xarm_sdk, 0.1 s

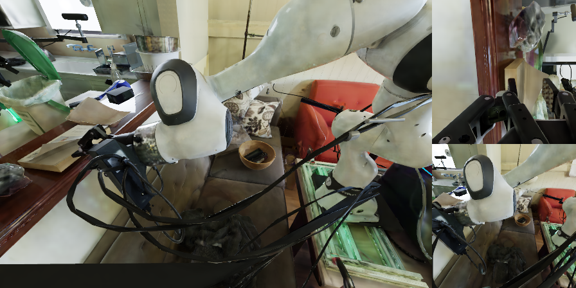R 750 298 705, 94 13 -31, 32 -4 95, 34. Camera 397 518 980, 16 -77 -62, -98 -21 1
arm.set_servo_cartesian([749.9, 297.8, 704.7, 108.0, -4.7, 96.3])
arm.set_gripper_position(333)

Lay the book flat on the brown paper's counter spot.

arm.set_servo_cartesian([742.5, 289.6, 704.0, 107.8, -3.8, 95.3])
arm.set_gripper_position(328)
